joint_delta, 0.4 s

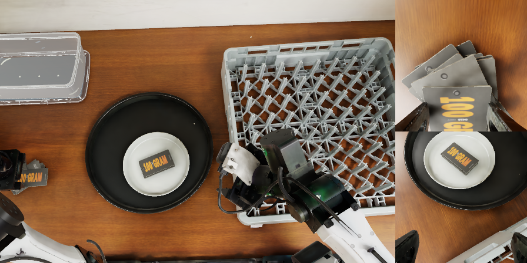R joints 27 56 47 -45 -23 -28, 201 -69 192, 30 60 -74, 89 -46 -1, 78. L joints 44 111 72 -51 0 -49, 255 486 31, 1 0 -100, 100 2 1, 48. Camera 23 -7 900, 37 1 -93, -3 -100 -2

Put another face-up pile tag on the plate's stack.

R500500500500500500499 L488426476500501513496
